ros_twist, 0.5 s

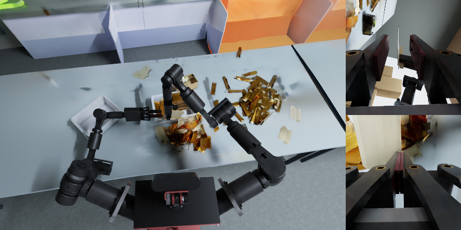R 427 15 274, 0 0 -100, -100 -1 0, 1. L 475 73 248, 0 -100 -1, 27 -1 96, 29. Camera -120 15 1313, 48 -2 -88, -5 -100 0

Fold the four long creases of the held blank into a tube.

right_twist: {linear: {x: 0.000, y: 0.000, z: 0.000}, angular: {x: 0.00, y: 0.00, z: 0.00}}
right_gripper: {position: 0.000}
left_twist: {linear: {x: 0.001, y: -0.038, z: -0.001}, angular: {x: 0.00, y: 0.00, z: 0.00}}
left_gripper: {position: 0.030}
